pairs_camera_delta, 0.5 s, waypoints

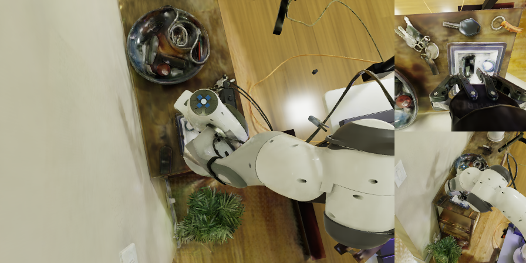R 19 -14 1226, 0 16 99, 13 98 -16, 46. Camera 1228, 0 -16 -99

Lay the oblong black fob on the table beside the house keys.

position x=-2 y=-1 z=+1 rotation rx=-0.2 ry=-0.3 rz=-0.1 grip=-44
